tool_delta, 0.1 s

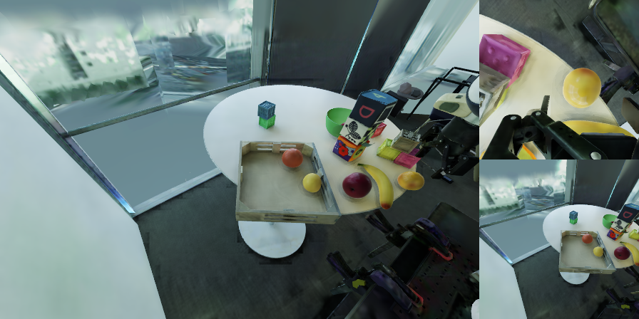R 565 400 360, 2 100 0, -13 0 -99, 83. Camera 493, 0 72 70, 100 0 0

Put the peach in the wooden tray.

R498498537499498500499
